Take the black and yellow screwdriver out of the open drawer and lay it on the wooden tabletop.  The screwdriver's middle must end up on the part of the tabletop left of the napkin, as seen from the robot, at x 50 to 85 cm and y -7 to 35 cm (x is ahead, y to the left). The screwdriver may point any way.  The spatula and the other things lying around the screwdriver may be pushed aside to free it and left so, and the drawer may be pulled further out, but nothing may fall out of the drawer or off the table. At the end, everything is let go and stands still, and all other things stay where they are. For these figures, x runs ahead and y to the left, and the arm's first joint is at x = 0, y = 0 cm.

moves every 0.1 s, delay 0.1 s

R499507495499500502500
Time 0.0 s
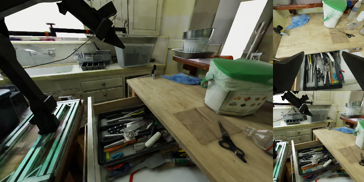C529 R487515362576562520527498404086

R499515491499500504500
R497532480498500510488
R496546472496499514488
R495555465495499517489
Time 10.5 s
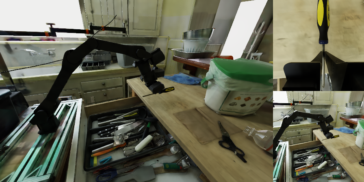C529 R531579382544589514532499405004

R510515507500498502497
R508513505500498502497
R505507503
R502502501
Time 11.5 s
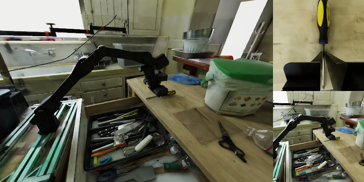C529 R534584383542590514535499406005

R499499500500500500540
R500497500500500500520
R494488499500500499511
R489480497500500498500
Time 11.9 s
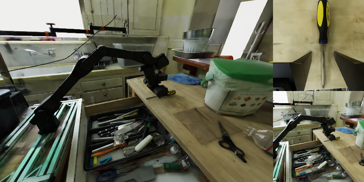C529 R534582383542590515535499406044

R479466494501500496500
R473455492502500494500
R477461493502500495500
R483471495501500497500
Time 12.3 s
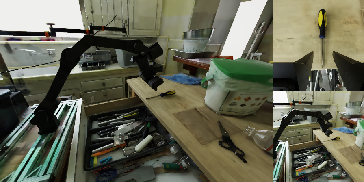C529 R525566381548586517535499406043

R491487497
R497496498
hold
hold
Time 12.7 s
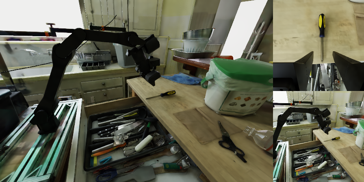C529 R523563380549586517535499406043

hold
hold
hold
hold
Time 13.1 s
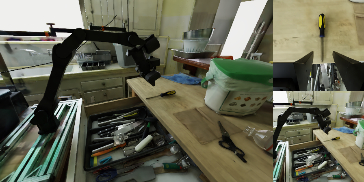C529 R523563380549586517535499406043

hold
hold
hold
hold
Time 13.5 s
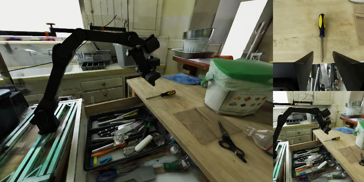C529 R523563380549586517535499406043

hold
hold
hold
hold
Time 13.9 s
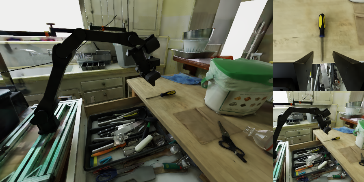C529 R523563380549586517535499406043

done
